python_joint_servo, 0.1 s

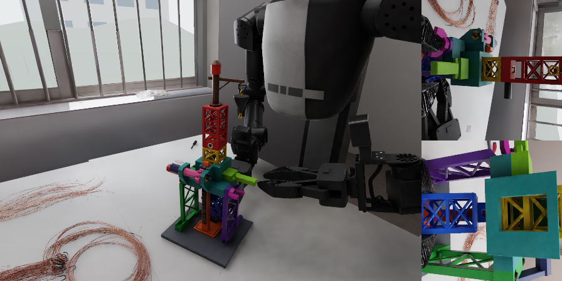R joints 21 -19 38 -104 -3 -5 -18, 357 4 65, 89 37 -25, 38 -93 -1, 44. L joints 5 80 -43 -115 45 -25 -21, 321 130 189, 36 -90 -24, -93 -38 1, 36. Camera 712 435 479, -57 -73 -38, -79 61 1
right.servo_j([0.366, -0.326, 0.660, -1.815, -0.046, -0.084, -0.310])
right.gripper.move(0.044)
left.servo_j([0.088, 1.393, -0.745, -2.010, 0.789, -0.439, -0.375])
left.gripper.move(0.036)

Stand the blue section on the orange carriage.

right.servo_j([0.341, -0.315, 0.658, -1.802, -0.052, -0.060, -0.303])
right.gripper.move(0.029)
